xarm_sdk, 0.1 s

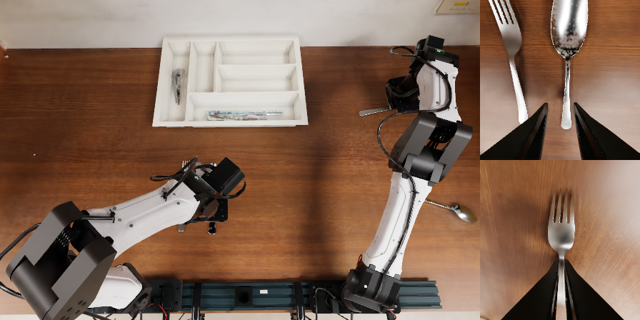R 522 -444 14, 17 -7 -98, -97 -19 -15, 9. L 201 95 28, 15 4 -99, 3 -100 -3, 39. Camera -5 10 813, 40 0 -91, 0 -100 0
right.set_servo_cartesian([521.6, -443.9, 14.3, -171.2, -5.8, -79.8])
right.set_gripper_position(79)
left.set_servo_cartesian([201.1, 94.7, 27.7, -178.1, -8.8, 1.2])
left.set_gripper_position(353)

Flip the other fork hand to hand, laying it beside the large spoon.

right.set_servo_cartesian([519.0, -440.1, 4.6, -172.2, -4.6, -79.7])
right.set_gripper_position(0)
left.set_servo_cartesian([213.4, 85.3, 71.5, -188.9, -10.0, 6.0])
left.set_gripper_position(359)
